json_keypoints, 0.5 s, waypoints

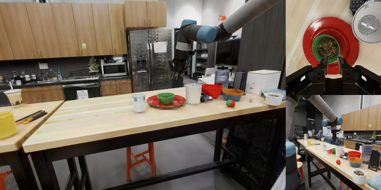R 621 142 184, 24 8 -97, -91 -33 -25, 22. Camera -30 708 327, 85 -44 -29, -47 -88 -6
{"arm": {"points": [592.3, 131.7, 300.4, 640.1, 148.7, 189.7, 602.2, 134.8, 179.1]}}

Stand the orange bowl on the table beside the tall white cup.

{"arm": {"points": [532.8, -74.2, 263.3, 578.4, -58.1, 151.5, 540.4, -72.0, 141.8]}}
